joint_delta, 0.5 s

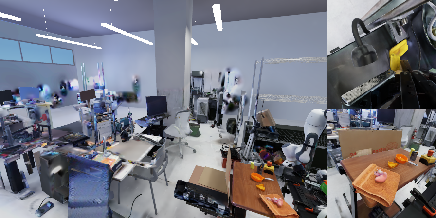R joints -15 20 -18 -151 -23 144 -77, 209 -214 2, -51 -6 -86, -79 42 44, 0. Camera 747 1379 888, 46 -86 -22, -88 -47 0

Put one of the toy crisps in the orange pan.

R498539540579550440484500
